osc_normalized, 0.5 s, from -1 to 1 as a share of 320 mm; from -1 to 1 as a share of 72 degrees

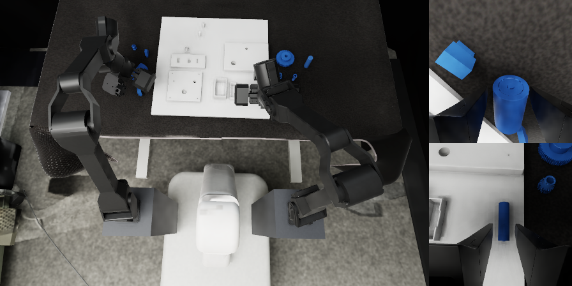R 368 -150 46, 59 1 -81, 1 -100 0, 23. L 432 264 22, 24 -14 -96, 49 87 0, 42. Camera -46 -7 838, 29 1 -96, 1 -100 0

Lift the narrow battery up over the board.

[-0.001, -0.001, -0.062, 0.000, 0.007, 0.003, 0.85, -0.014, -0.029, 0.113, 0.023, 0.001, -0.080, -0.01]
